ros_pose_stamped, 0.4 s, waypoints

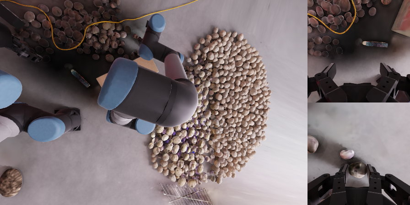R 488 -270 24, 0 0 -100, -25 -97 0, 35. L 324 226 309, 0 -1 -100, -66 -75 1, 85. Camera 153 -123 854, -5 -23 -97, 0 -97 23
right_pose: {position: {x: 0.4882, y: -0.2703, z: 0.0240}, orientation: {x: 0.992, y: -0.127, z: 0.001, w: 0.002}}
right_gripper: {position: 0.0347}
left_pose: {position: {x: 0.3243, y: 0.2256, z: 0.3088}, orientation: {x: 0.936, y: -0.351, z: 0.003, w: 0.007}}
left_gripper: {position: 0.0848}

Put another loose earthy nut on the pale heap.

right_pose: {position: {x: 0.4880, y: -0.2714, z: 0.0439}, orientation: {x: 0.992, y: -0.127, z: 0.001, w: 0.002}}
right_gripper: {position: 0.0004}
left_pose: {position: {x: 0.3243, y: 0.2257, z: 0.3089}, orientation: {x: 0.936, y: -0.351, z: 0.004, w: 0.007}}
left_gripper: {position: 0.0850}
